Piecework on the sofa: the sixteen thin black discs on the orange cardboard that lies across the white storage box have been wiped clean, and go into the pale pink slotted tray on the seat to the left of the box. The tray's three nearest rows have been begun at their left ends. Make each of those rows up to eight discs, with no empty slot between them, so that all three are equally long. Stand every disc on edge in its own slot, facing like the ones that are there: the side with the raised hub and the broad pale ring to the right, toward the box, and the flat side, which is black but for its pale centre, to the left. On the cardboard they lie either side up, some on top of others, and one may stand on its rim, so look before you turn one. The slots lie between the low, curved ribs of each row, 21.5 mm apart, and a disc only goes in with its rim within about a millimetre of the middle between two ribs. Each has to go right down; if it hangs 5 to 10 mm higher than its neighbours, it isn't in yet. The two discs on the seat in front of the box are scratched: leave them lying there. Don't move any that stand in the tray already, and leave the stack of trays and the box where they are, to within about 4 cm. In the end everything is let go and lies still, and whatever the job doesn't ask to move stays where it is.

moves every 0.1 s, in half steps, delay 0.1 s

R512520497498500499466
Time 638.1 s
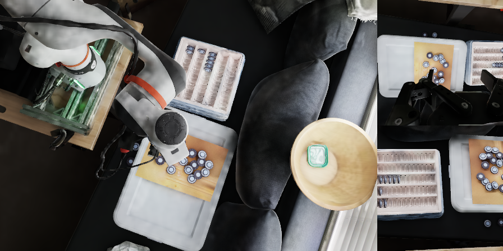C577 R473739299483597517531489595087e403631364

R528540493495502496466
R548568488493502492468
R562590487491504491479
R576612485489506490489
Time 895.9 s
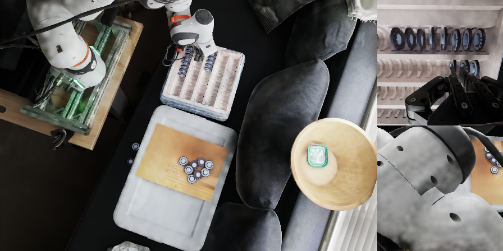C577 R513854417500600499531501595011e468689406

hold
R496500500
R496500498
R496500498
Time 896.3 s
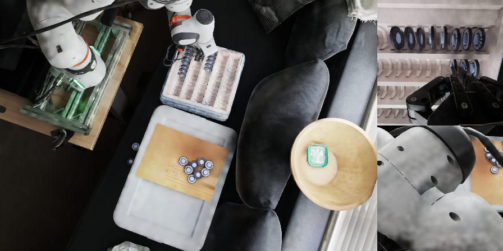C577 R513854417499600499530501595011e468689406

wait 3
R499490497
R499480497
R500462496500502500500
R499444493
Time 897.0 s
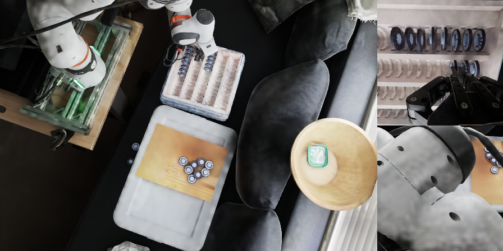C577 R512854417498600499530501595011e468688406

R499426466502516496500
R494416439503530495500
R488416395506552492500
R489422362511570487500
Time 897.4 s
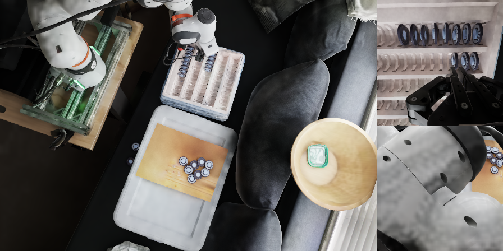C577 R514848413500600500536500593011e467683402

R485432336514586485540
R483440321517596484540
R483442321521600484540
R485442327521598484530
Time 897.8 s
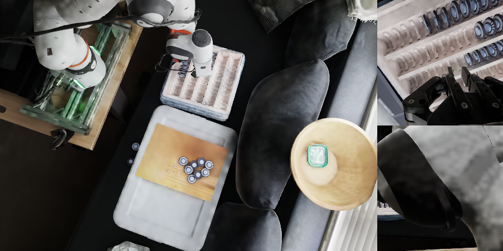C577 R515841388508600504569492572028e468677382

R488440335525596485520
R491440338527596486511
R492440341528594489500
R494442342528594489500
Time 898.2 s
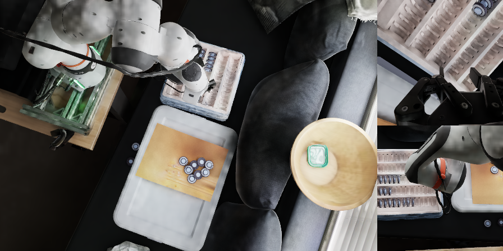C577 R515835357519597512594478525053e461674347

R494444342531592491500
R494446346533592491500
R493450348538590494500
R497452348540590495500
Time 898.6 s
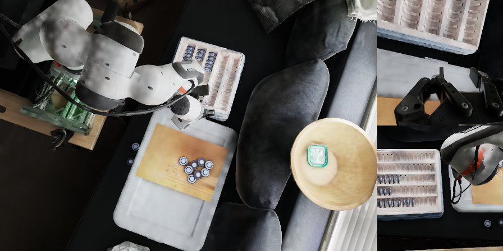C577 R514829334529595514595473484053e448673325

R506460348544590497500
R510468350546588497500
R514482356549586499500
R518496360550586497500
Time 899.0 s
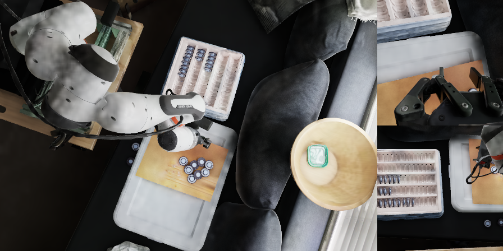C577 R513823305539590520575481437053e431673312

R521514368551582500500
R518530374551580500500
R520544399542566500500
R524550423533552500500
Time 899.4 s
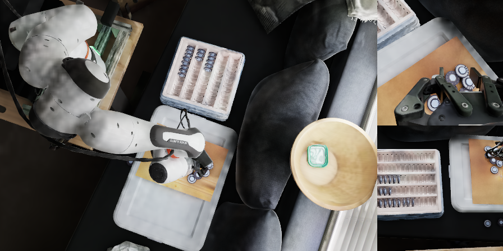C577 R513823286547585523550497413053e426677307

R525548461521534501500
R526542488514522502500
R521526503508512502500
R517514510505508503500
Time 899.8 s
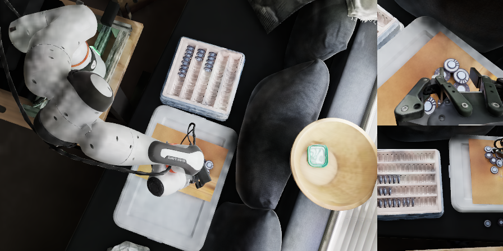C577 R515829279551583524537505407053e426685304

R512506508504506502500
R509502504503506504500
R507500503503508504500
R505502503503508504500
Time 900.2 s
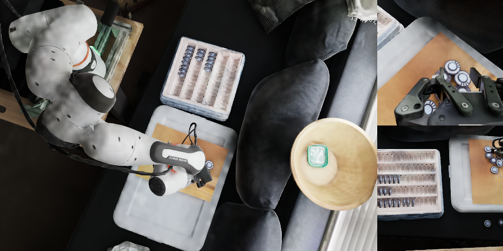C577 R516830280551582525537505407053e426686304

R505502504503508504500
R503502504501506503500
hold
hold
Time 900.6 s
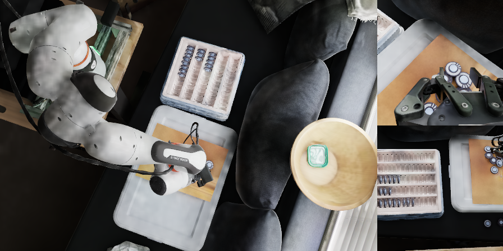C577 R517830281551582525535507407053e427686304

R497500496
R497500496
hold
hold
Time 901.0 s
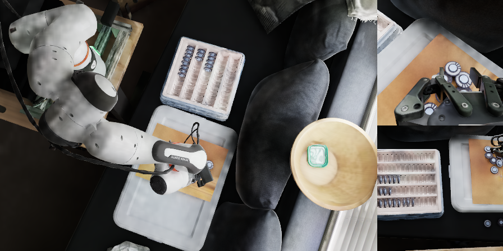C577 R517830280551583524534507406053e428687304

hold
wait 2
R509510504500500500507
R516522508498500499507
R530538512499500497506
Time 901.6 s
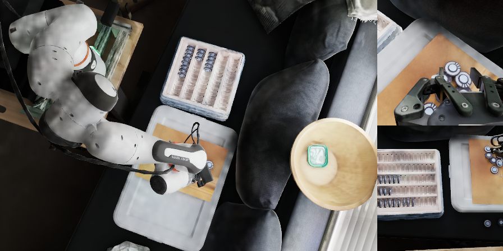C577 R517830281550583524534507406057e428687304

R540554515497500496500
R540562510
R537562507
R525554499
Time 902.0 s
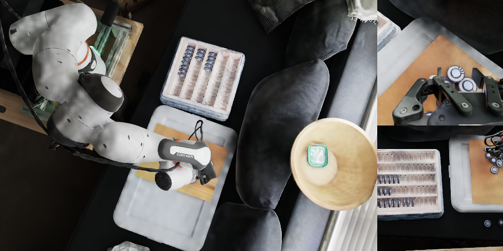C577 R521836283550583523534506406060e431691304

R515546492
R508536488
R505530489498498495500
R504522491498496495500
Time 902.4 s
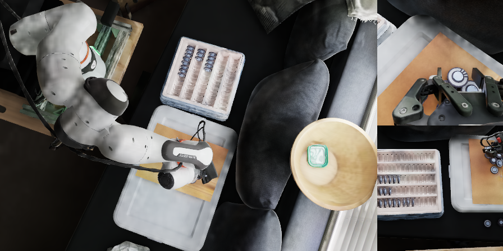C577 R522841284550583523532506406060e433697304

R505514494498496495500
R505510494498496495500
R505508494497496496500
R504508495497496496500
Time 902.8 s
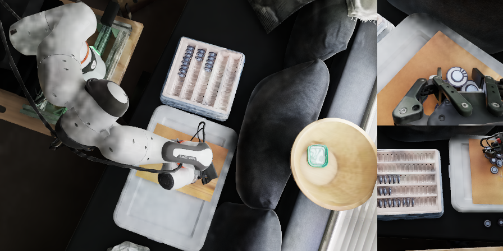C577 R523842283551583523533506406060e433698303

R504508497
R503506499499498497460
R503504499501500498460
R503500499501500498460
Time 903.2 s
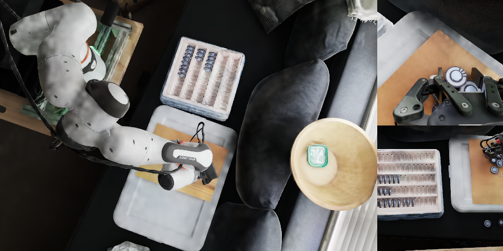C577 R523844283551583523534505406053e433699303

R502496501501500498460
R500498504501500498460
R500498504501500498460
R501496503501500498460
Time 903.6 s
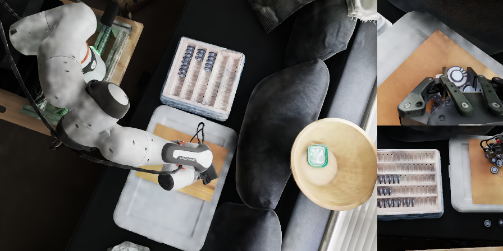C577 R523844282552583523534504406042e433700303

R499496502
hold
hold
hold
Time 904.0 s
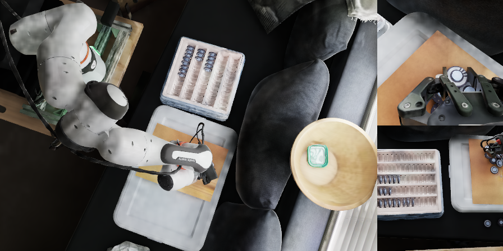C577 R523844282552582523534504406042e432700303

R496484503496492500490
R496468505492484498490
R493444505488472497490
R488424507484464497490
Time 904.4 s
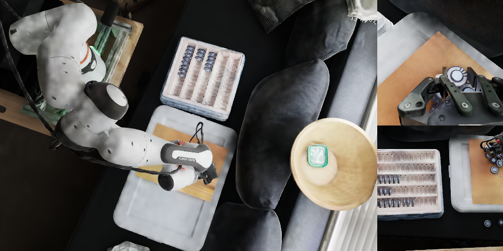C577 R524842282553582523538501407042e432699303

R476420513478452494490
R465424521477442491490
R452446530474432490490
R441466536471424486490
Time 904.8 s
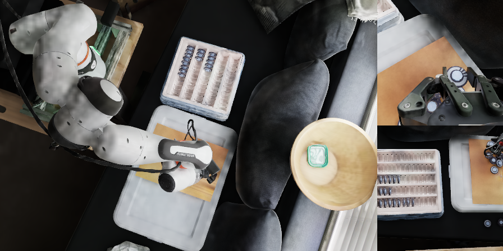C577 R523833283551582525561486422042e429692303

R435482540469420485490
R433490543470418484490
R435492542470418484490
R438488541468418483490
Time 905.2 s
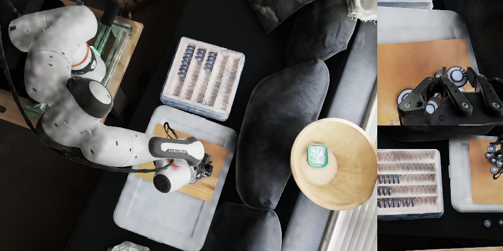C577 R515833288547583531584468457042e423690301

R441486540469418481490
R442484539469418481490
R440484538473418478490
R436484536473418478490
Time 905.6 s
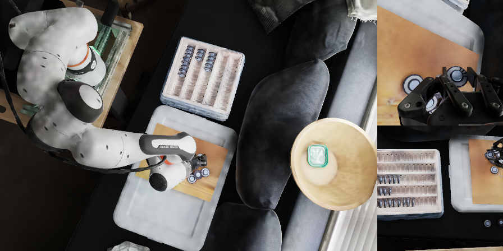C577 R510833292544583535589455495042e418689300

R436484536475418477490
R435486533475418477490
R437486534476418475490
R437488534475418475490
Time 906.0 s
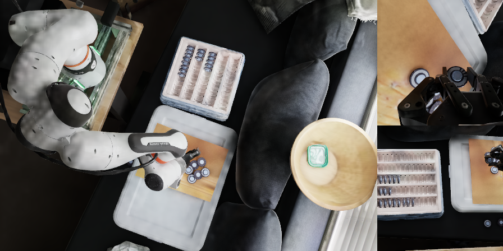C577 R503832297540582540575446537042e411688298

R437490534475418473490
R436490536477418474490
R437492534479420470490
R439492535482420469490
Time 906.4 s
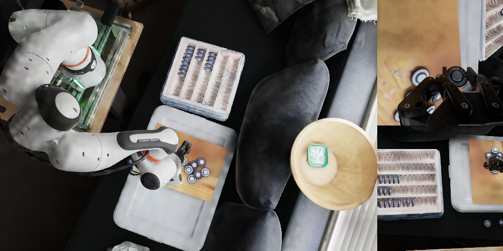C577 R495831302535582545539444573042e403688297

R440494533482420467490
R442496534483420465490
R443500535483420465490
R445500536484422464490
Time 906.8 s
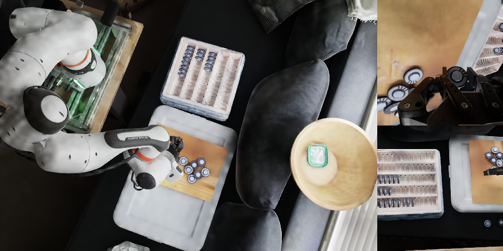C577 R488830305530582549501448585042e397688297

R445502536487422463490
R445502536488422461490e453510500
R446502534489422459490e451514501
R446502534489424457490
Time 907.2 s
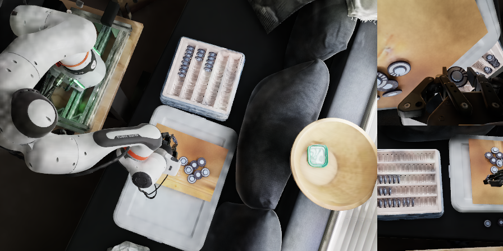C577 R480830310526580554452462579042e388691297

R445500536491424458490
R445500536492424456490
R448502535494426457490
R450504536493428459490
